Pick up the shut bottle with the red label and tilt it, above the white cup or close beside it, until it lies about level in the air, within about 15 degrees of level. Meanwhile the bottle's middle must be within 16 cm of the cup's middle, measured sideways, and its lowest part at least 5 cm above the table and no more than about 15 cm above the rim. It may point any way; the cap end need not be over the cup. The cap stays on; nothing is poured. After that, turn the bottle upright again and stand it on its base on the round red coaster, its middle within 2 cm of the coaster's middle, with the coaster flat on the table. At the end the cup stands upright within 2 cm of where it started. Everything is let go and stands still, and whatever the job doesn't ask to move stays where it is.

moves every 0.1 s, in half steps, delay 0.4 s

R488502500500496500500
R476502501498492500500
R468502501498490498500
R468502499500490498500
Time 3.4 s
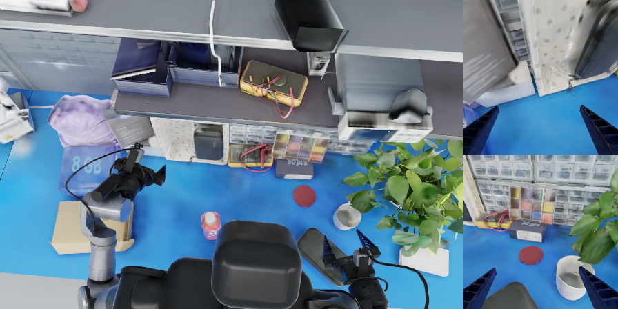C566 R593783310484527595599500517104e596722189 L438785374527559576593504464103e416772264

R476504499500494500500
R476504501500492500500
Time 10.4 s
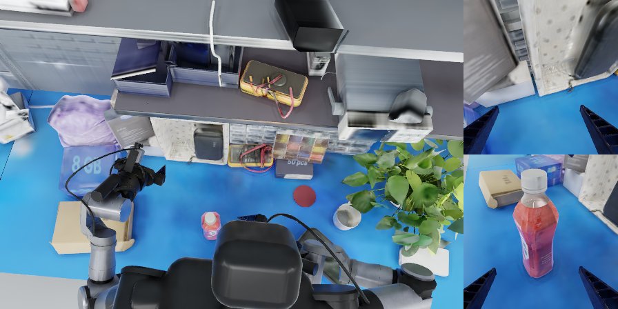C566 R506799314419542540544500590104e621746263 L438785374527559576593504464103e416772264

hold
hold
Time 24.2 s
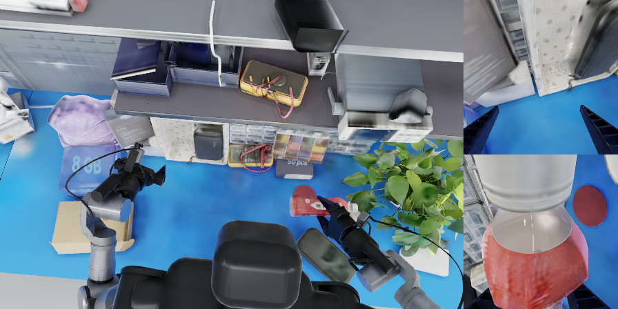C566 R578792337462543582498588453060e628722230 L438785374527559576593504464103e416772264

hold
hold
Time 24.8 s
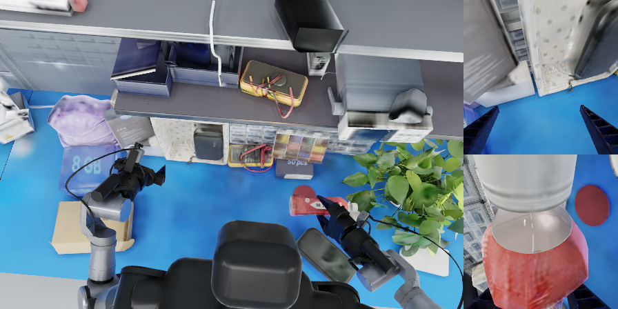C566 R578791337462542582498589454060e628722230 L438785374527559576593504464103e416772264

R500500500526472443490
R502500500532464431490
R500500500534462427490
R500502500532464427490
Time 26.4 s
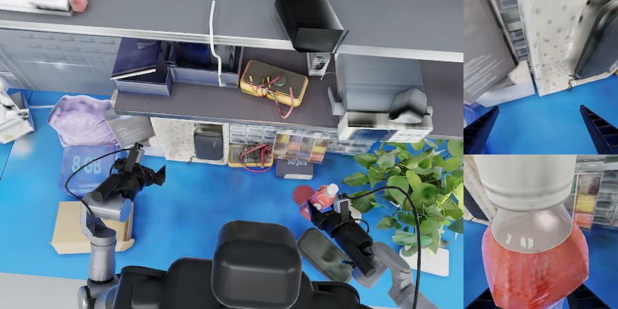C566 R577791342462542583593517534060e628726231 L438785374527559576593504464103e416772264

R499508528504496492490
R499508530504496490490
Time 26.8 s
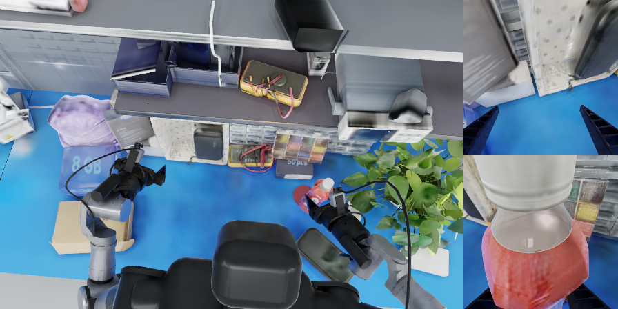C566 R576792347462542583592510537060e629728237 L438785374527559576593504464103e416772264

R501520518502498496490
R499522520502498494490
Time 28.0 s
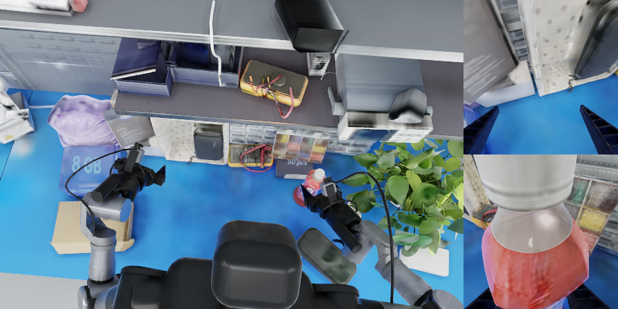C566 R575800359462542583591501542060e627737248 L438785374527559576593504464103e416772264

R500512500
R500512500
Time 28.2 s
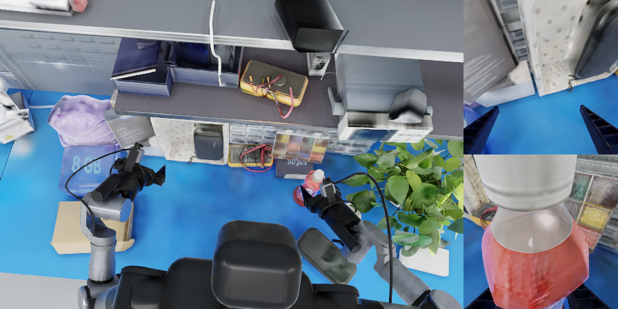C566 R575802359462542583591501542060e627738248 L438785374527559576593504464103e416772264

R500512502
R502512502
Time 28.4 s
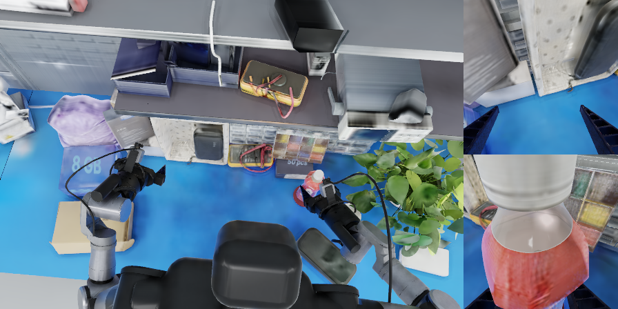C566 R575803359462542583591501542060e626739248 L438785374527559576593504464103e416772264

R502510500
R500512500
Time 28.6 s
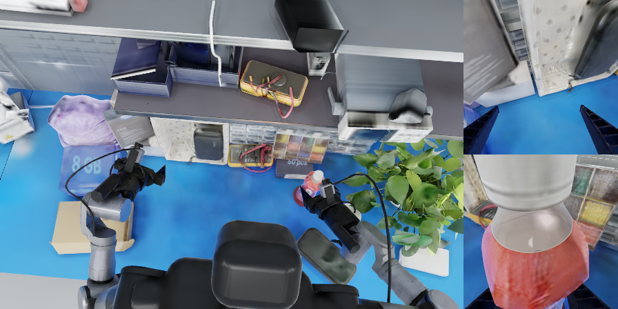C566 R575804359462542583591501542060e626740248 L438785374527559576593504464103e416772264

R500514500
R502512500
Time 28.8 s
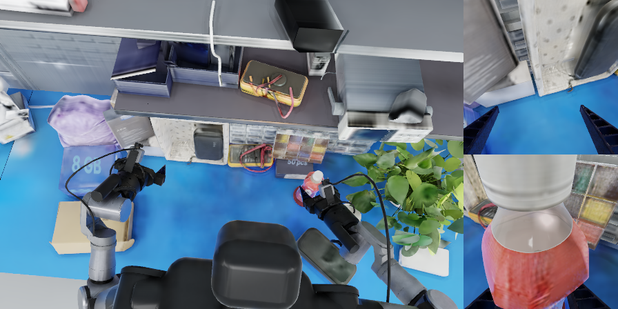C566 R575805359462542583591501542060e626741248 L438785374527559576593504464103e416772264

R502510502
R500512502
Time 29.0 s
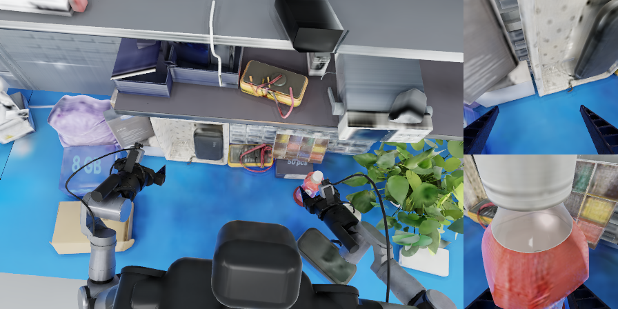C566 R575806359462542583591501542060e625741248 L438785374527559576593504464103e416772264

R500510500
R500506500
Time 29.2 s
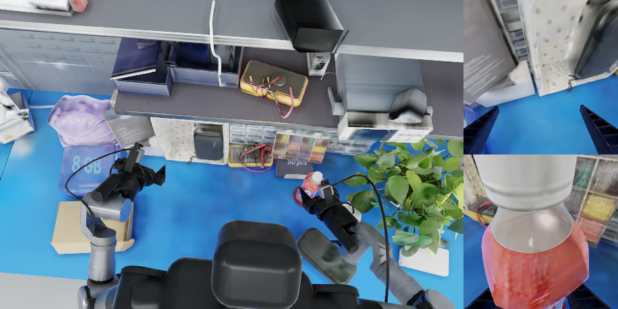C566 R575807359462542583591501542060e625742248 L438785374527559576593504464103e416772264

R500504498
R502504498
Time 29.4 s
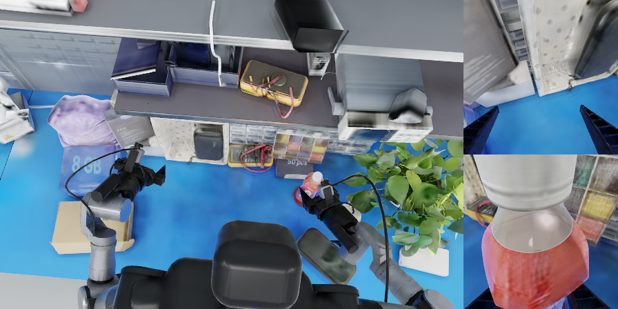C566 R575808359462542583591501541060e625743248 L438785374527559576593504464103e416772264

R502504498
R502504498
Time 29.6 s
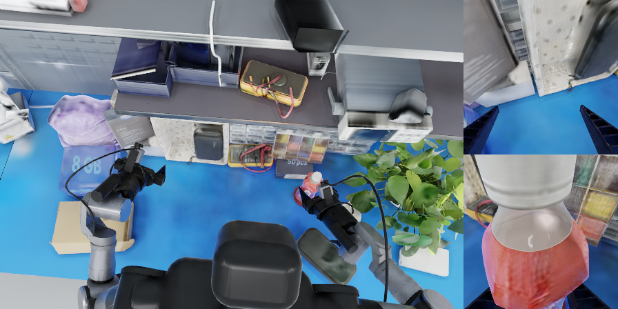C566 R575808360462541583591500542060e624743248 L438785374527559576593504464103e416772264

R502504498
R502504498
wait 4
R500502500498500498540
R500502500500500498540
R500500500500500500537
R498496502500500502517
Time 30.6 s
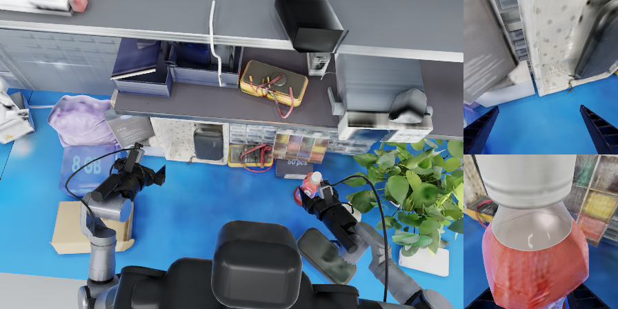C566 R575808360462541583591500542060e624743248 L438785374527559576593504464103e416772264

hold
hold
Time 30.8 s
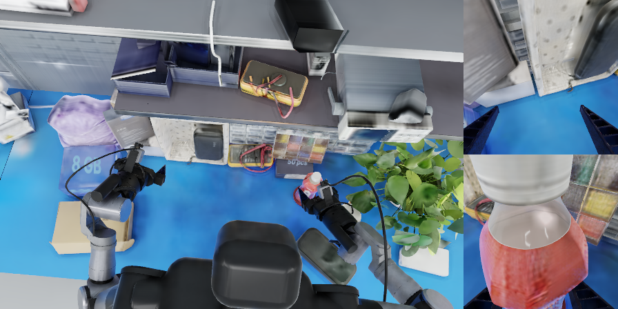C566 R575809359462542582591500542076e624743248 L438785374527559576593504464103e416772264

hold
hold
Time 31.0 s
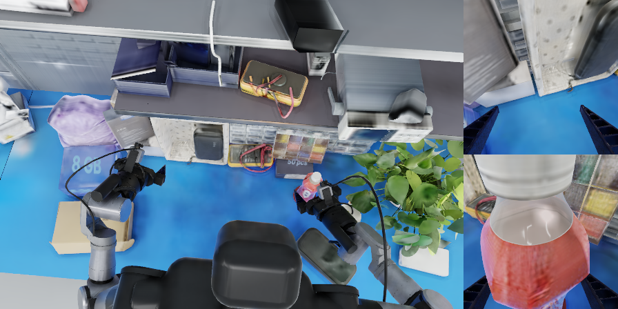C566 R575809359462542582591500542100e624743248 L438785374527559576593504464103e416772264

R506494490
R509490480
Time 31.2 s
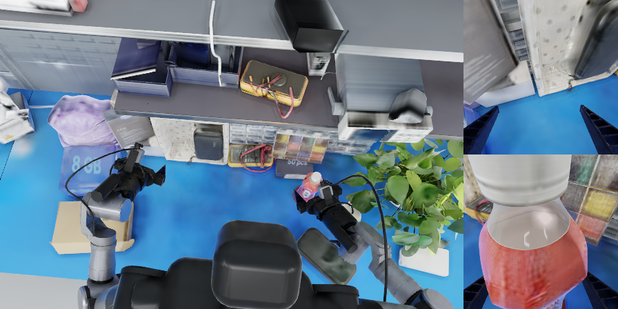C566 R575809359462542582591500542102e624743248 L438785374527559576593504464103e416772264

R511486476
R509484476
R507488484
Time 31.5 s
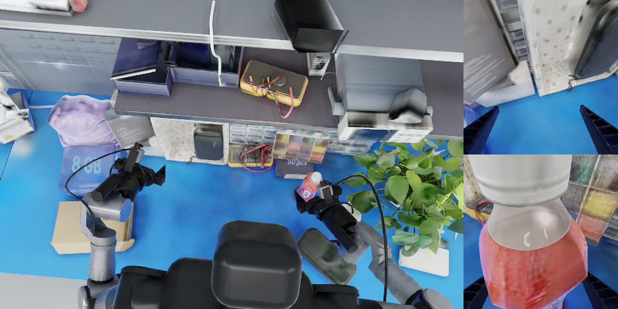C566 R575809359462542582591500542102e625743248 L438785374527559576593504464103e416772264

R517468461
R528444437
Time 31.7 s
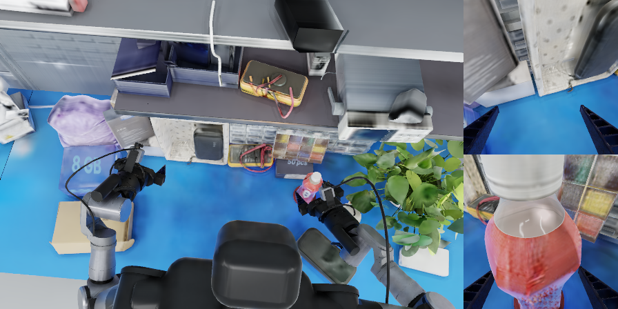C566 R576808357462542582591500542102e625741246 L438785374527559576593504464103e416772264

R528426435
R524416443
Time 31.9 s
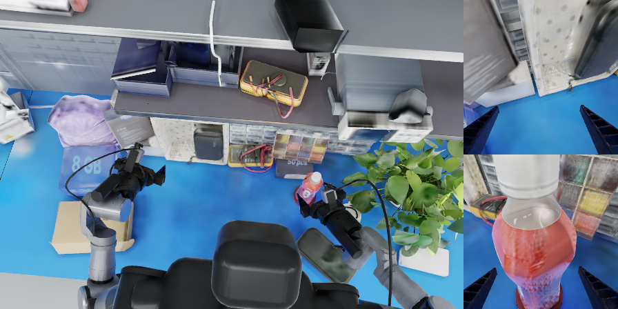C566 R577806355462542582591500542102e626739243 L438785374527559576593504464103e416772264

R511446470
R502482490
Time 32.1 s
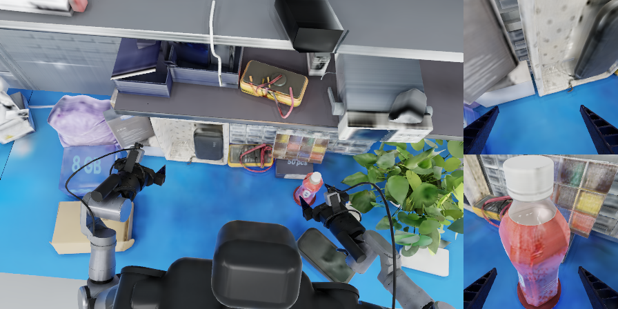C566 R580802350462542582591500542102e627735239 L438785374527559576593504464103e416772264

hold
hold
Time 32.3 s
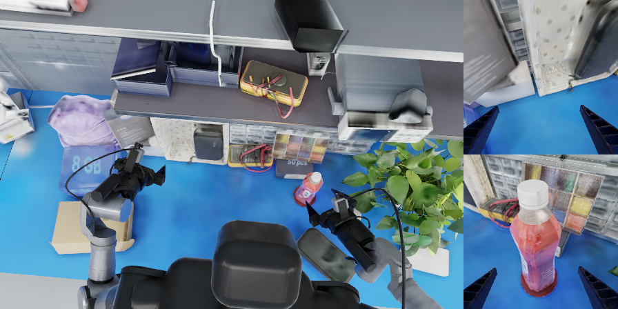C566 R583795344462542582591500541102e628727233 L438785374527559576593504464103e416772264

hold
hold
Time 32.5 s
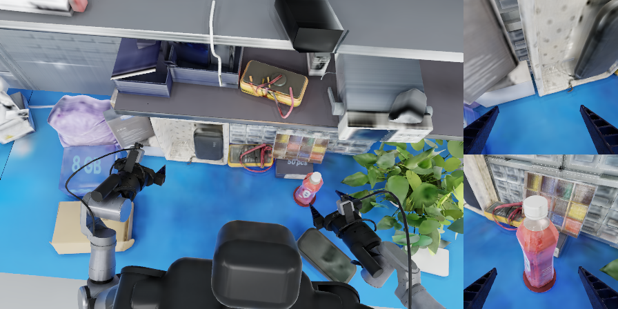C566 R583790341462542582591500542102e628722230 L438785374527559576593504464103e416772264

hold
hold
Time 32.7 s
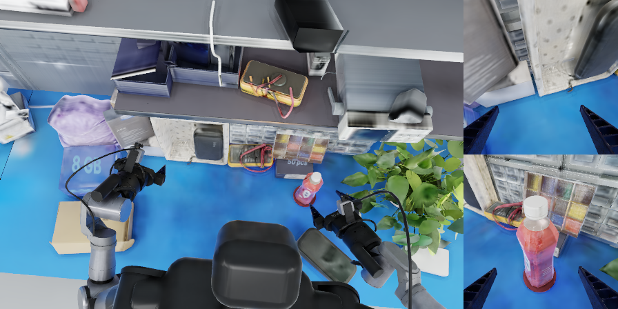C566 R583790341462542582591500542102e628722230 L438785374527559576593504464103e416772264

hold
hold
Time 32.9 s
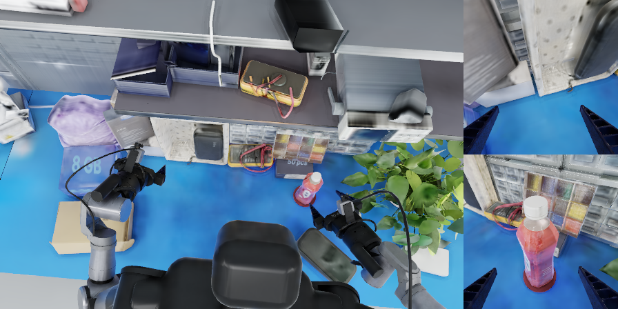C566 R583790341462542582591500542102e628722230 L438785374527559576593504464103e416772264

hold
hold
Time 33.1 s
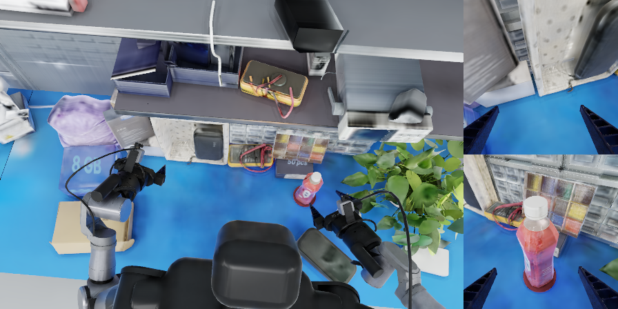C566 R583790341462542582591500542102e628722230 L438785374527559576593504464103e416772264

hold
hold
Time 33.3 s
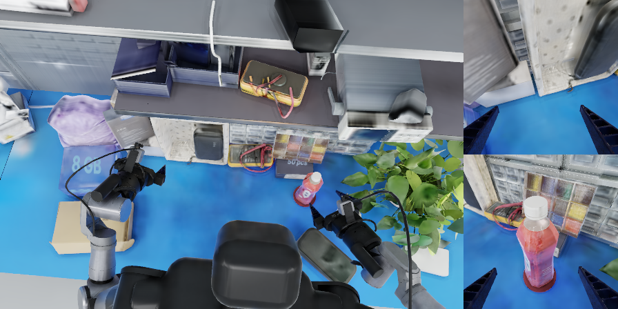C566 R583790341462542582591500542102e628722230 L438785374527559576593504464103e416772264

hold
hold
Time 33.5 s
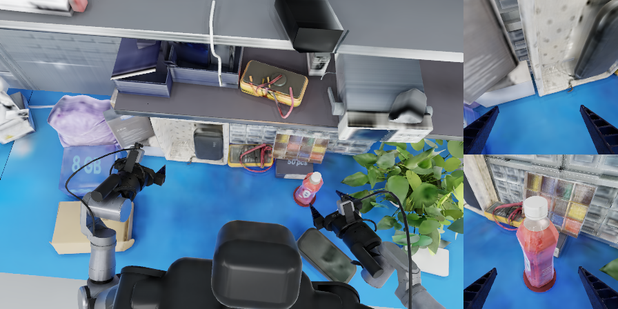C566 R583790341462542582591500542102e628722230 L438785374527559576593504464103e416772264

done
